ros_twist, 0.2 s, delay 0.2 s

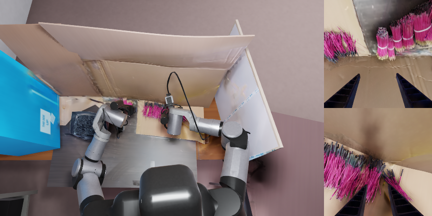R 489 -114 74, 50 -3 -86, 10 -99 10, 39. L 529 149 131, 40 -11 -91, 25 97 -1, 70. Camera 124 -14 1261, 31 -3 -95, -12 -99 -1

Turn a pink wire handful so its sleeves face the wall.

right_twist: {linear: {x: -0.037, y: -0.101, z: -0.061}, angular: {x: 0.06, y: 0.34, z: 0.99}}
right_gripper: {position: 0.040}
left_twist: {linear: {x: 0.000, y: 0.000, z: 0.000}, angular: {x: 0.00, y: 0.00, z: 0.00}}
left_gripper: {position: 0.070}
